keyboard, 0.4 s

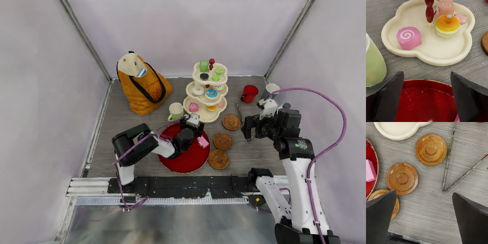R 296 633 334, -21 61 76, 96 0 26, 82. L 45 761 434, 35 16 92, 94 1 -35, 70. Camera 854, -2 87 50, 100 2 0

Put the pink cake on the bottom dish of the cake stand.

L> d8 r4 s36 k4 e15 j3 z5
